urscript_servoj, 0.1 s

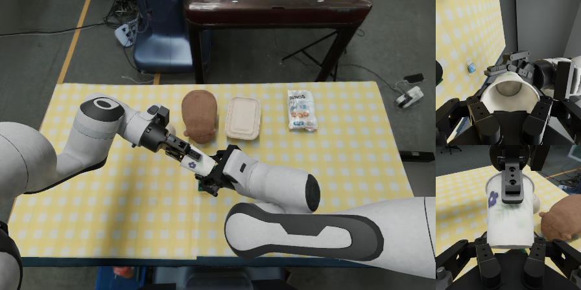R joints 106 -44 -90 -162 6 195 -110, 444 0 196, 38 69 -62, 88 -48 0, 50. L joints 16 25 -19 -115 -55 88 6, 457 20 231, -46 -86 -24, -11 -21 97, 66. Camera 234 -42 864, 39 0 -92, -3 -100 -1
servoj([1.8417, -0.7672, -1.5685, -2.8201, 0.1002, 3.4012, -1.9218]) # right
rq_move(106) # right
servoj([0.2877, 0.4360, -0.3262, -2.0129, -0.9605, 1.5413, 0.1016]) # left
rq_move(57) # left

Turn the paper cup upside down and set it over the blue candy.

rq_move(0) # left
